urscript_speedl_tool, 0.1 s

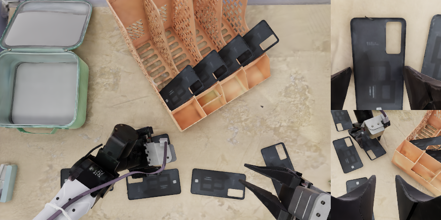R 155 477 -73, -90 24 36, 34 -11 93, 29. L -70 695 -34, 57 81 14, 24 0 -97, 76. Camera 713, -2 99 13, 100 2 0

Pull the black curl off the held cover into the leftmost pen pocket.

speedl(in_tool([0.000, 0.000, 0.000, 0.00, 0.00, 0.00]), a=5) # right
rq_move(174) # right
speedl(in_tool([0.012, 0.049, -0.072, -0.11, -0.09, -0.07]), a=5) # left
rq_move(83) # left
